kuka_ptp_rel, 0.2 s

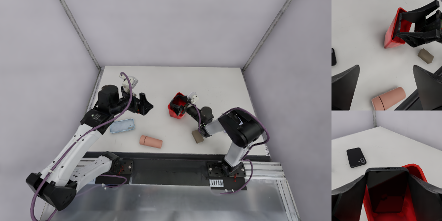R joints 32 104 29 84 -17 2, 349 -30 152, 66 74 15, 75 -67 2, 72. L joints -24 54 54 -23 17 -13, 263 132 260, 68 -61 -40, -53 -79 31, 90. Camera -114 16 848, 49 2 -87, 2 -100 -1

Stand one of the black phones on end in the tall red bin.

R: PTP_REL {A1 -0.41, A2 -0.35, A3 0.15, A4 -0.83, A5 -0.02, A6 0.00}
R: GRIP(83.8)
L: PTP_REL {A1 6.70, A2 10.62, A3 7.48, A4 -8.52, A5 9.63, A6 13.85}
